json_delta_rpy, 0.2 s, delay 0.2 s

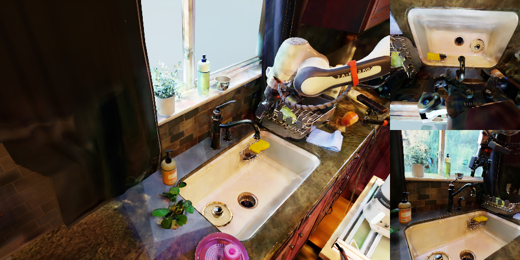R 514 208 307, 20 -1 -98, -6 100 -2, 90. Camera 35 1016 880, 61 -53 -58, -66 -76 0

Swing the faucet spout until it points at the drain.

{"arm": {"position": {"x": -4.8, "y": 0.0, "z": 1.7}}}
